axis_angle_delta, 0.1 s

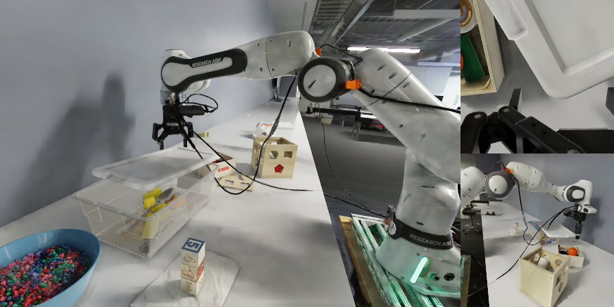R 766 -118 99, 0 -1 -100, 65 76 -1, 87. Camera 365 617 354, 23 -93 -30, -96 -26 8

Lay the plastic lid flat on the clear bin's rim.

position: -0.1 0.2 0.2; rotation: 0.29 0.40 0.87 0.3; gripper: 8.7
